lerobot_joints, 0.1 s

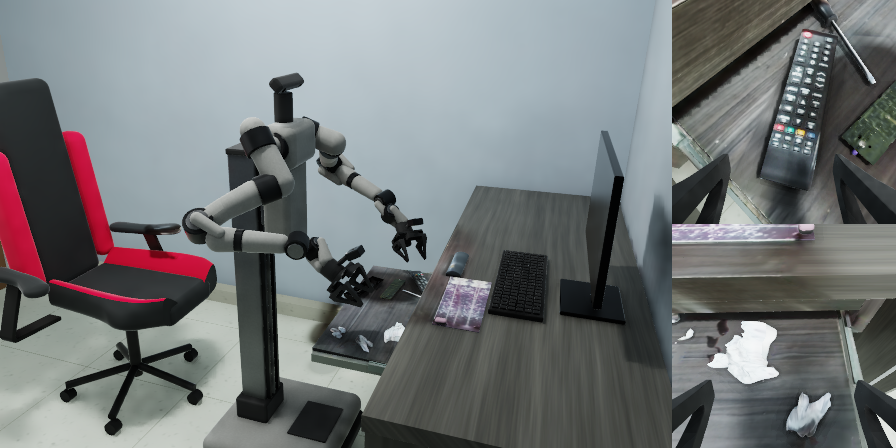R joints 54 57 37 -149 61 28 20, 398 -302 138, 84 -3 -54, -3 -100 1, 89. L joints 23 64 -3 -130 28 21 -24, 436 171 66, 52 -59 -62, -74 -67 1, 65. Torso joints 690. Base. Camera 824 -1692 877, -32 88 -34, 94 34 0
{"right_j1.pos": 53.7, "right_j2.pos": 57.2, "right_j3.pos": 36.8, "right_j4.pos": -149.2, "right_j5.pos": 60.8, "right_j6.pos": 28.0, "right_j7.pos": 19.5, "right_grip.pos": 99, "left_j1.pos": 23.4, "left_j2.pos": 64.2, "left_j3.pos": -3.3, "left_j4.pos": -130.0, "left_j5.pos": 27.6, "left_j6.pos": 21.0, "left_j7.pos": -23.6, "left_grip.pos": 72, "t1.pos": 690.3, "forward.pos": 0.0, "left.pos": 0.0, "turn_left.pos": 0.0}

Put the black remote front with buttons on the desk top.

{"right_j1.pos": 53.7, "right_j2.pos": 57.2, "right_j3.pos": 36.8, "right_j4.pos": -149.2, "right_j5.pos": 60.8, "right_j6.pos": 28.0, "right_j7.pos": 19.5, "right_grip.pos": 99, "left_j1.pos": 20.1, "left_j2.pos": 62.7, "left_j3.pos": -5.9, "left_j4.pos": -127.8, "left_j5.pos": 24.5, "left_j6.pos": 20.4, "left_j7.pos": -27.2, "left_grip.pos": 74, "t1.pos": 690.3, "forward.pos": 0.0, "left.pos": -0.1, "turn_left.pos": 0.0}
